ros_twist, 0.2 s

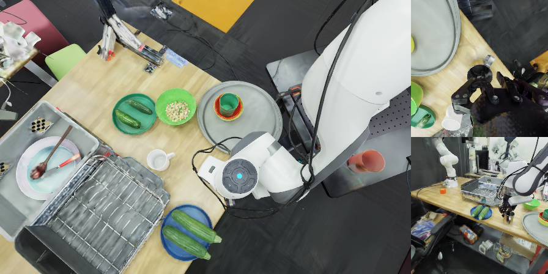R 540 140 77, -1 0 -100, 13 99 0, 39. Camera 615 165 854, -9 -27 -96, -94 33 0

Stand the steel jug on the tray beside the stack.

twist: {linear: {x: 0.003, y: 0.001, z: -0.002}, angular: {x: 0.00, y: 0.00, z: 0.00}}
gripper: {position: 0.000}
